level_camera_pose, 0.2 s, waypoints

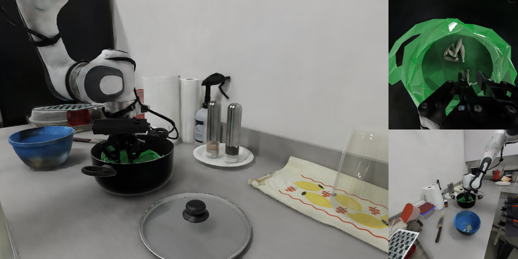R -207 331 672, 0 100 0, -99 0 -16, 26. Camera 368, 1 29 96, 100 -2 0
R448583418500600500401500484026

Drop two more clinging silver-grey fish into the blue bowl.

R449586419500600500401500484026
